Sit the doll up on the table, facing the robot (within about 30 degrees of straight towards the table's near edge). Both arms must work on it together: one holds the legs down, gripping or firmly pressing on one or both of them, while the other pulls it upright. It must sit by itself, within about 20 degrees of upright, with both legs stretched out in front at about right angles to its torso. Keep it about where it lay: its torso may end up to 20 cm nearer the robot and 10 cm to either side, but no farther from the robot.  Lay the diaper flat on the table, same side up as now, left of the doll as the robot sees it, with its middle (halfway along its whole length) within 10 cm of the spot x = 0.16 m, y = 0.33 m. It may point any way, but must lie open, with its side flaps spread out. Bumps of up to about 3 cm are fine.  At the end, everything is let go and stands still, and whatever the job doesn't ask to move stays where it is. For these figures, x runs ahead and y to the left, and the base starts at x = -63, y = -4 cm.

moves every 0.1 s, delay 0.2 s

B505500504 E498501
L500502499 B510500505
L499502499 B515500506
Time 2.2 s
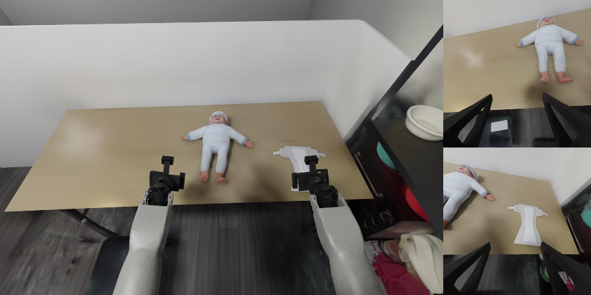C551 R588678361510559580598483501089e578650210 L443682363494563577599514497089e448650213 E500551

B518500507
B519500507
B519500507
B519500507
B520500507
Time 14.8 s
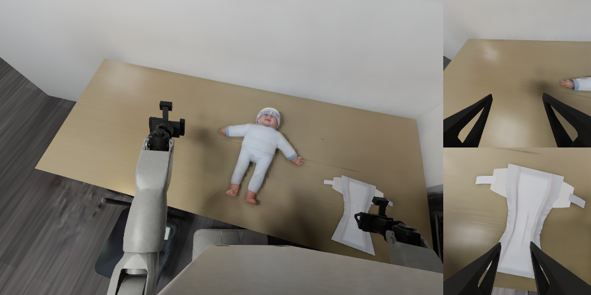C566 R654727263508593536599498485051e608629155 L446683359493563577599514498089e453651209 E500566

R511508483e509493497
R510506487498500501493
R511505488498500500493
R510505489
R507506489
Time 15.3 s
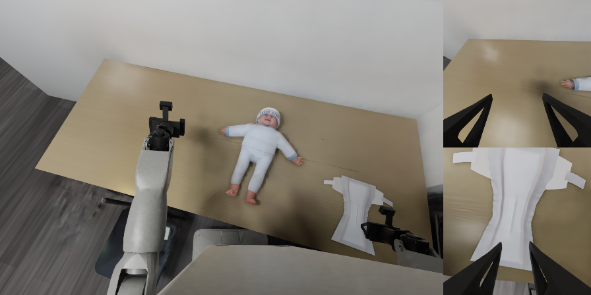C566 R660731254506595532599499483044e611627153 L446683359493563577599514498089e453651209 E500566

R505505490499501501500
R505503492
R505502494499500501500
R505503494
R506503493498500500500
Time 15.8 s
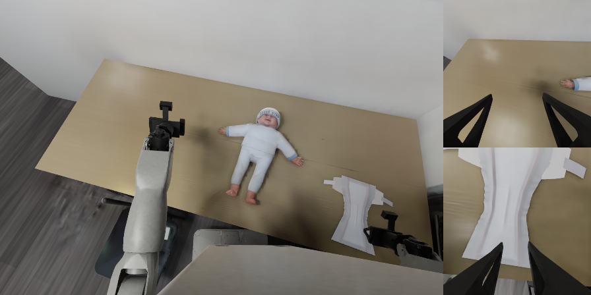C566 R662734250506595530598500482044e612626153 L446683359493563577599514498089e453651209 E500566

R504502494
R502501497
hold
hold
hold
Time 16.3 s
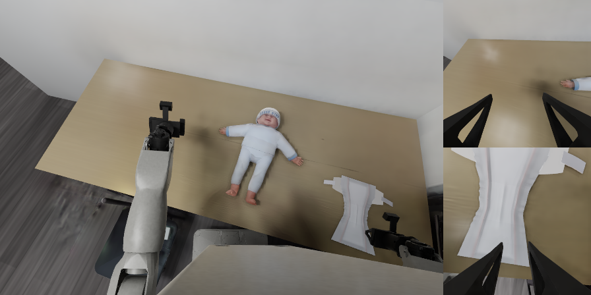C566 R664734248506596529598499482044e613626153 L446683359493563577599514498089e453651209 E500566

R501503500
R500506500
R500505501
R499505503
R500506503
R500506502
R500506503
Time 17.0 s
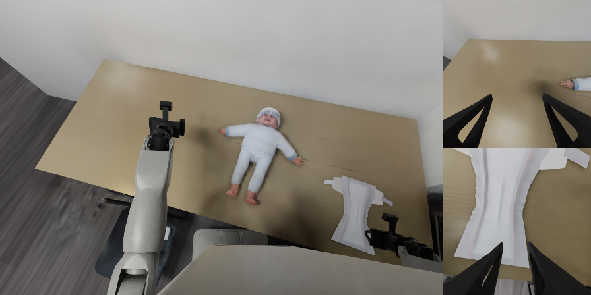C566 R664737248506596528598500481044e613627154 L446683359493563577599514498089e453651209 E500566

R501506504
R501505503
R500505503
R500506502
R500506502
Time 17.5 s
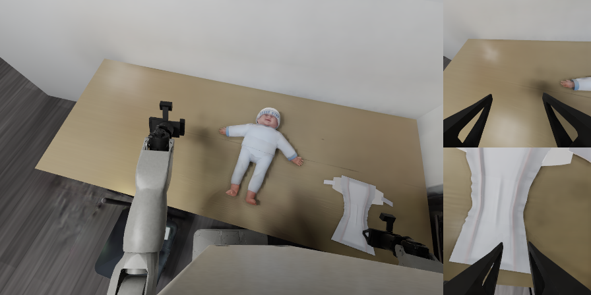C566 R664740248505596528598500481044e613628156 L446683359493563577599514498089e453651209 E500566

R500506502
R501506502
R500505502
R500505502
R500506502
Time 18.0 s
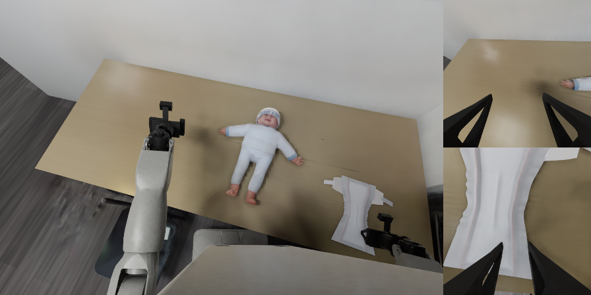C566 R664743248505596528598500481044e613629158 L446683359493563577599514498089e453651209 E500566

R500506501
R500506501
R500507501
R500500500
R500500500
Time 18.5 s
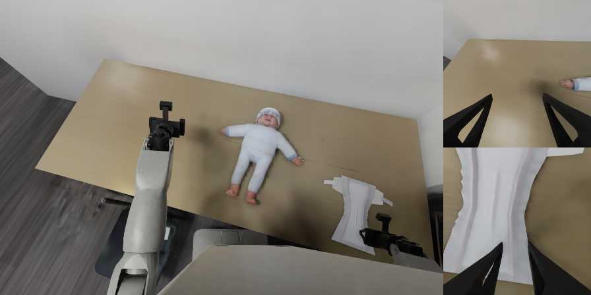C566 R664745249504596529598501482044e613630159 L446683359493563577599514498089e453651209 E500566

hold
hold
R499501500500500500460
R499501500500500500460
R499500500500500500471
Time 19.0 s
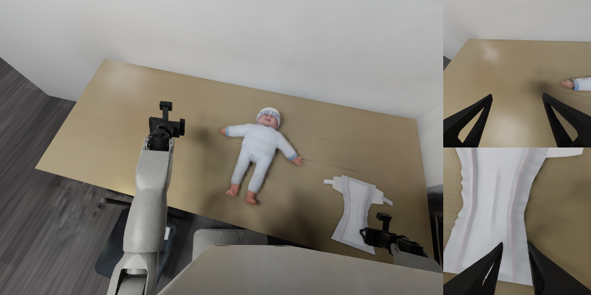C566 R664745250505596529598501482029e613630160 L446683359493563577599514498089e453651209 E500566

R500500499500500500491
hold
hold
R500490502501500500500
R501480506502500499496
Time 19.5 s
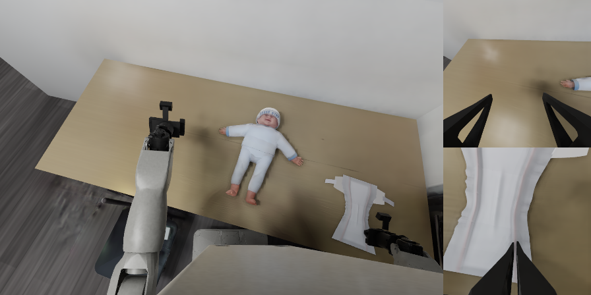C566 R664745250505596529598501482004e613629159 L446683359493563577599514498089e453651209 E500566

R501462509504500499496
R502449513506500498496
R502443513507500498496
R500444512506500498496
R499445512506500499496
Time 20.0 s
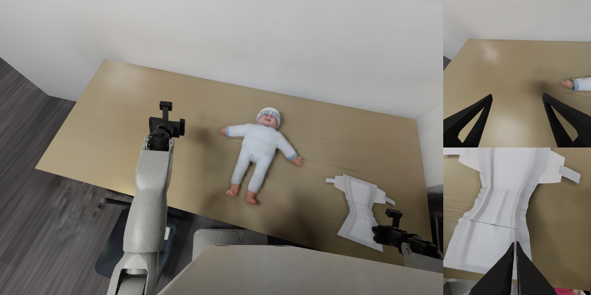C566 R666726255508593536598499482004e613625152 L446683359493563577599514498089e453651209 E500566

R499444513506500499496
R500444513506500498496
R499445513506499498496
R498468507503499500496e494499495
R497490502e494503499
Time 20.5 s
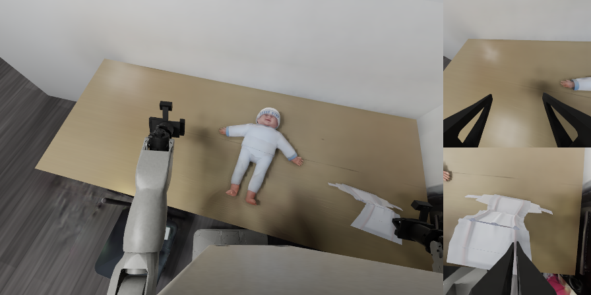C566 R667698261512588545598496482004e612620145 L446683359493563577599514498089e453651209 E500566

R498502500
R497502500
hold
hold
hold
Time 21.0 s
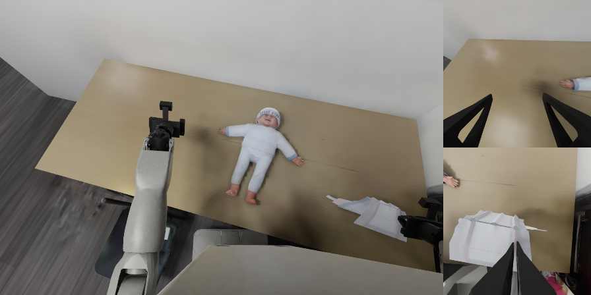C566 R667695262512588545598496482004e611620144 L446683359493563577599514498089e453651209 E500566

hold
Re510492497
Re521482494
R502499499e530475493
R502499500e532473495
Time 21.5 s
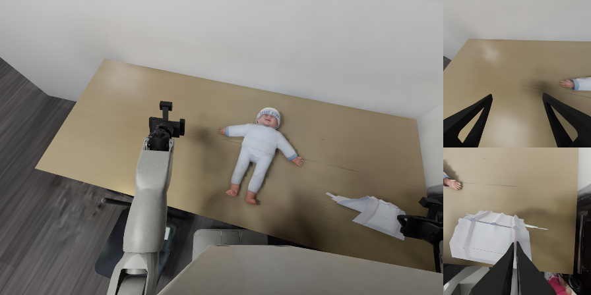C566 R666695262510588546598498481004e614618144 L446683359493563577599514498089e453651209 E500566

Re532472496
R498501500e534469498
R499501498e536467499
R501500498e537465501
Re537465504
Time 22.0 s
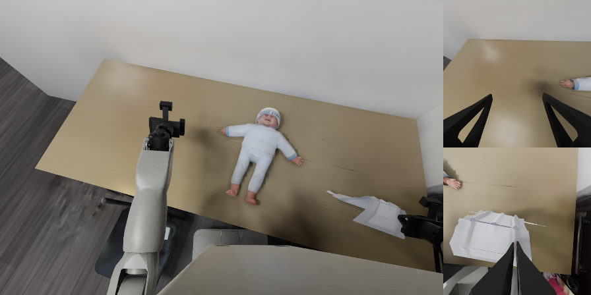C566 R667695262511588546598497482004e626608142 L446683359493563577599514498089e453651209 E500566

R499501499
R499502498
R498502499
R498502499
hold
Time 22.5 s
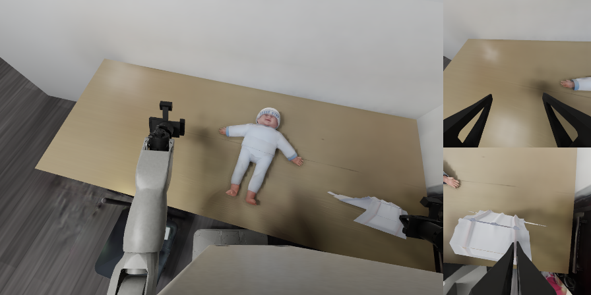C566 R667695262511588546598497482004e634600143 L446683359493563577599514498089e453651209 E500566

hold
hold
hold
R494486502 L490499502
R488472505501501499496 L481498503499501500500
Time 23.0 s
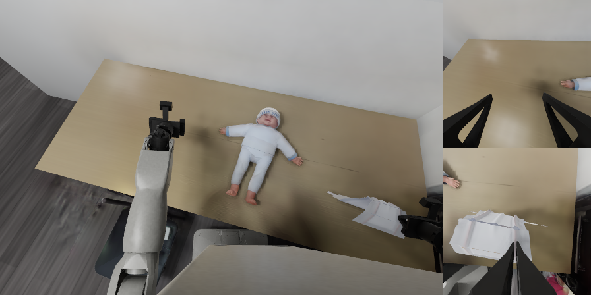C566 R667695262511588546598497482004e634599142 L446683359493563577599514498089e452651209 E500566

R485465506e478510487 L474497504
R479471506e474515488 L470496505500501501500
R475475506501501501496 L473495506500501500500
R475477507 L476497505499501500500
R475478510502500499496 L475497505
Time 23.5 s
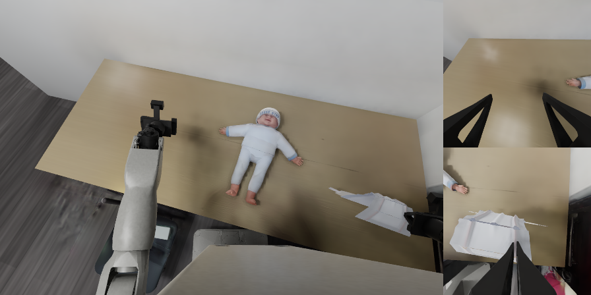C566 R659682264512588546598496481004e628602139 L436683360495564576599513495089e445650210 E500566

R473479512e478517498 L475496505499501500500
R470481512503500500496e477520499 L475496505500501500500
R468483513504500501496 L474496505500501500500
R468484511 L474496505499501500500
R470485511502500500496 L475496505499502500500
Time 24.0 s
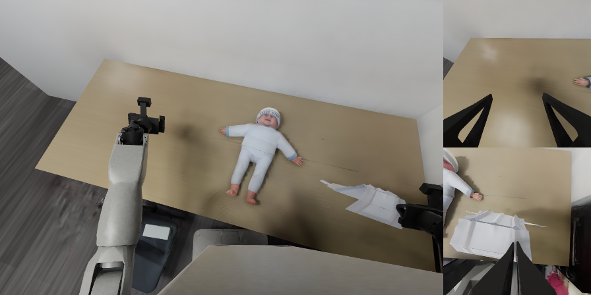C566 R646671270513586549598496481004e620608138 L424682362497565576599513493089e437648213 E500566

R468488515 L473495505
R465494514502501500496 L472495505
R466496514e495511507 L475496505500501500500
R466496515503500500496e501507508 L476496505
R467496515 L474495505499501500500
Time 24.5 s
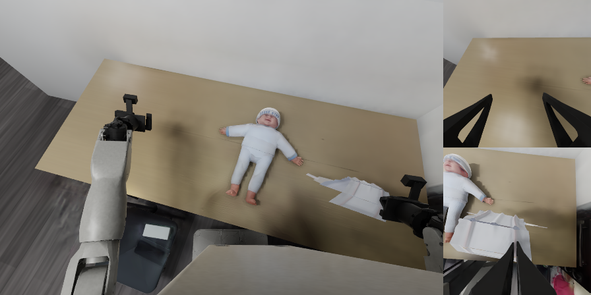C566 R630668276515585550598495480004e614615140 L413681364499567575599512491089e428645216 E500566

R470496515 L474496505
R466497516502499500496e502510513 L474495506500501500500
R465498515503498500496e510505513 L474495506e479490507
R467497515502497499496 L474496505499501500500
R470495516502495499496 L472495505
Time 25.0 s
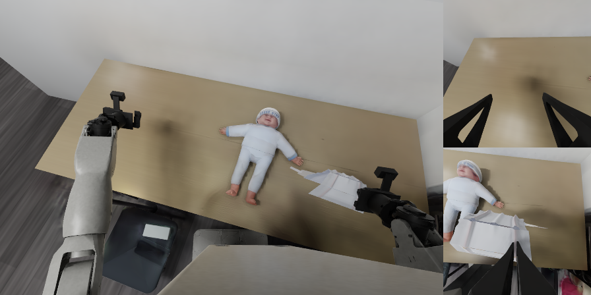C566 R612668282513584552598496483004e613620146 L401680367502567574599510489089e420642219 E500566

R466496518502492500496e527500523 L474494506500501500500
R466497516501490500496e538495526 L476495505500502500500
R468497517500488498496e542494531 L485498503
R468495519501488499496 L492497502
R470495518502489499496 L499498501
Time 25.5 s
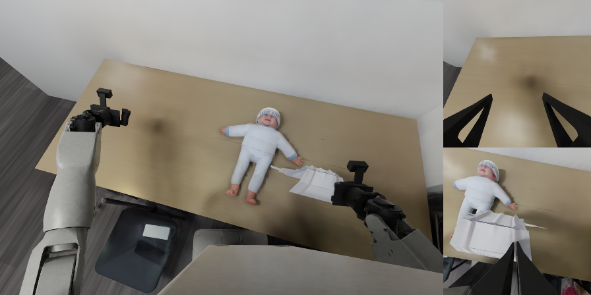C566 R595668288507584554600494496004e622621155 L389679368503569573598511486089e413638222 E500566

R468497516501489500496e528498536 L502500501
R467498516500488500496e533496542 L502500501
R471497519501488498496e531496545 L502500500
R472495521502488498496
R470495520502489499496
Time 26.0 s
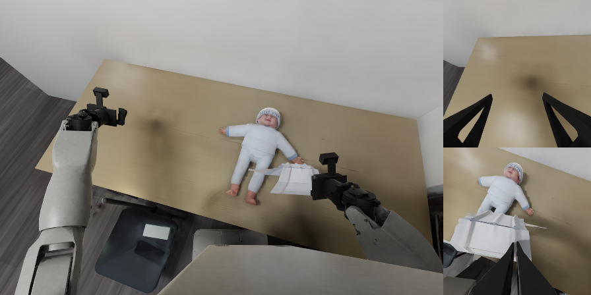C566 R578667295495583555599495516004e634621171 L389678368502568573598511486089e412638223 E500566

R468497517501489500496e513503542
R468497518501489500496e515500546
R470496520501488499496e513500549
R471494523502489498496e506503547
R466495522501488499496e502505548
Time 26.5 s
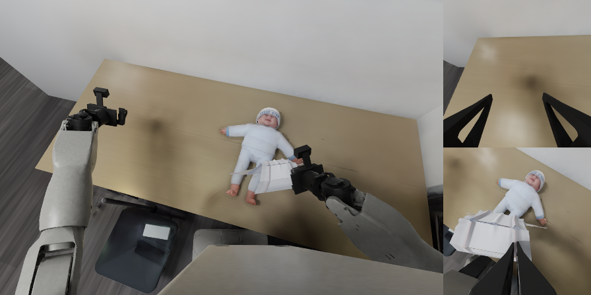C566 R562668301485583553594495534004e640623190 L389678369502568573598511486089e412638223 E500566

R462496521501487500496e499505549
R462496522501487500496e498504550
R462496523501487499496e495503552
R460496523501486499496e493503554
R458495523501485499496e493500557
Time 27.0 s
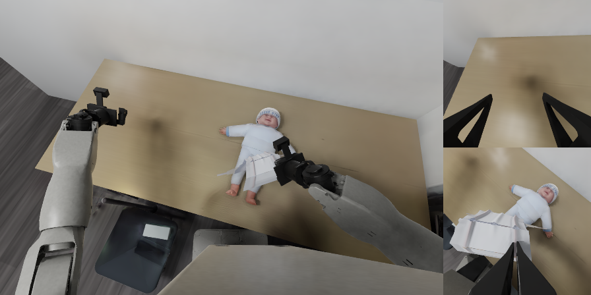C566 R547667307476583550587495550004e641624208 L389678369502568573598511486089e412638223 E500566

R455495524501485499496e492496564
R453495524500484499496e491492570
R452495526500484498496e490488575
R448495526500483498496e486485580 Le495497499
R444495528500481498496e482481585 Le495497499
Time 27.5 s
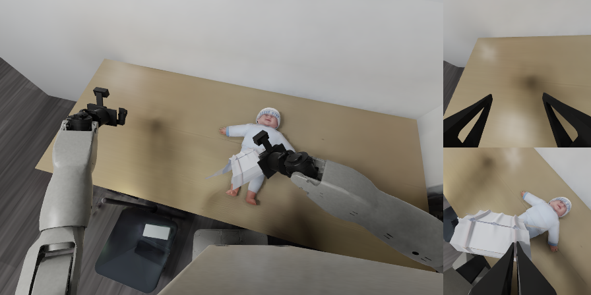C566 R533668312469584545577494563004e639624226 L389678369502568573598511486089e412638223 E500566

R441494529500480498496e478479588
R438494530500479497496e473476591 L497499500
R435494532499478497496e468473593 L499499500
R434494532499478497496e464470593
R431494533499477497496e460467595
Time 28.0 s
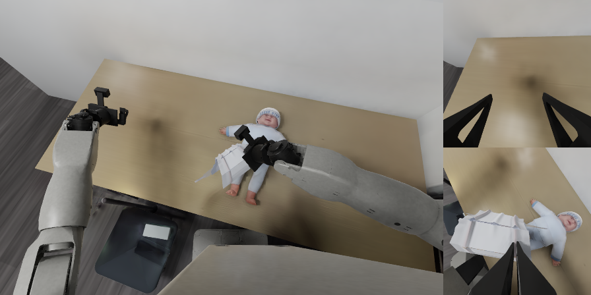C566 R519668318463585538566495575004e634620245 L390678369503568573598511486089e411637223 E500566

R429494534500476496496e455462595
R429493534500476496496e452458594
R428493535500475496496e447454594
R427492536500475496496e443450592
R428492537501475496496e440447589
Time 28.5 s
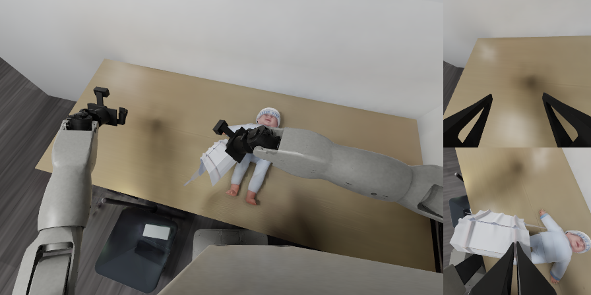C566 R503669323458586528551497586004e625614266 L389678369503568573598511486089e411637223 E500566

R428491537501475496496e435446584
R428491537501475496496e431447578
R430491536501476496496e429449570
R431491535501479496496e427457559
R433491533501483496496e427465548 Le495497500
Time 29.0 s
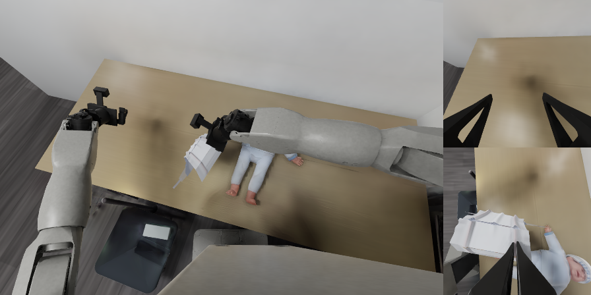C566 R485670330455588516531498595004e610604286 L389678369503568573598511486089e410637223 E500566

R438492529501487497496e431474536 Le494497499
R444500523501491496496e435486524
R450508519500495496496e438496514
R459513512499498496496e447502506
R464518507499499496496
